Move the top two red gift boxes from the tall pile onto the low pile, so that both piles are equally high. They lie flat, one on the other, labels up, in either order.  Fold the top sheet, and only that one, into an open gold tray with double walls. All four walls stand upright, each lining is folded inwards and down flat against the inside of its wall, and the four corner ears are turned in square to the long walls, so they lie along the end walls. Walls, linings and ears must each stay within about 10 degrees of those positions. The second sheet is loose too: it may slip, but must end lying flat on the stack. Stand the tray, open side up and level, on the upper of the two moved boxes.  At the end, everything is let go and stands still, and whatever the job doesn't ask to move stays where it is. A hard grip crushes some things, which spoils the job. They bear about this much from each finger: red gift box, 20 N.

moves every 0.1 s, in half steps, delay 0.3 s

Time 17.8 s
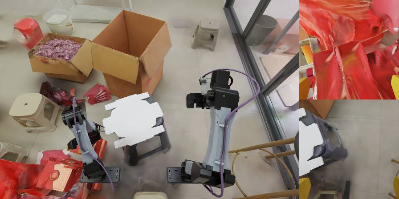C557 R558657348499587549600501501093 L373759317414533462532594507092

L480514505503504521500
L482508508505502520500
L484506506504502517500
L486506505504502516500
L487508503504502516500
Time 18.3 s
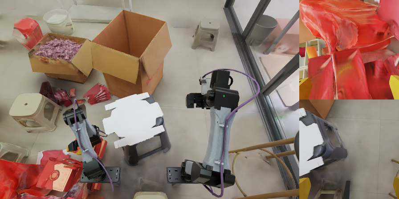C557 R558657348499587549600501501093 L369765317410523464523597505089

L487506501504500516500
L491500504505500514500
L492492506505500512500
L494490509508500510500
L495492505506498508500
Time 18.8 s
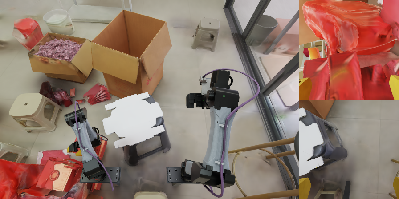C557 R558657348499587549600501501093 L368769316408517465518598502089

L498496501505498505500
L498496500505498505500
L498498501505498505500
L498498501505498503500
hold
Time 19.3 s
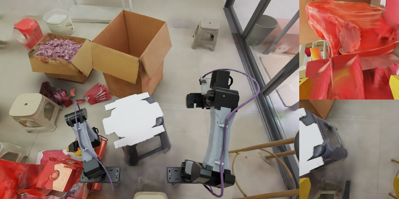C557 R558657348499587549600501501093 L367767317408516465515599503089

hold
hold
hold
hold
L481502479498490501500
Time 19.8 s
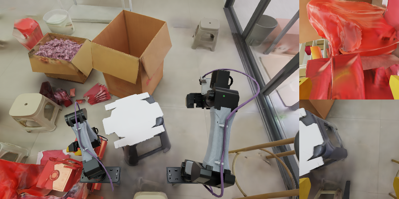C557 R558657348499587549600501501093 L367767317408515465514599505089

L459502459497480503500
L442504442495472505500
L439502446497472505500
L449496464499480506500
L456492479499486506500
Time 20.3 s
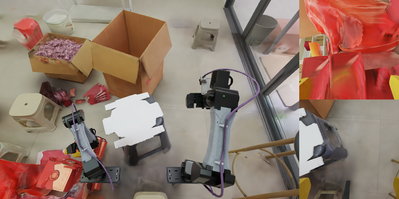C557 R558657348499587549600501501093 L363768312411514458513599506089

L467494485499490504500
L472496487500490502500
L481496493500494502495
L488496499500498500495
L493498504498502500494
